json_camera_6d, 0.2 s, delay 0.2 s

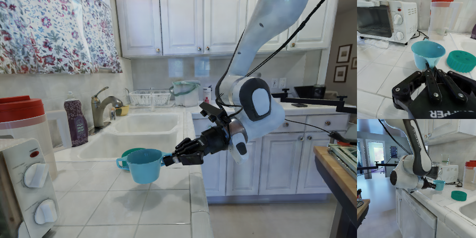R -28 114 481, -92 38 -10, -20 -24 95, 8. Camera 305, -4 -97 -25
{"arm": {"position": [-0.028, 0.114, 0.481], "rotation": [-0.341, -0.893, -0.293, -0.199, -0.235, 0.951], "gripper": 0.008}}

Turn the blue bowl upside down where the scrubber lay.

{"arm": {"position": [-0.033, 0.080, 0.484], "rotation": [-0.349, -0.882, -0.316, -0.193, -0.262, 0.946], "gripper": 0.000}}
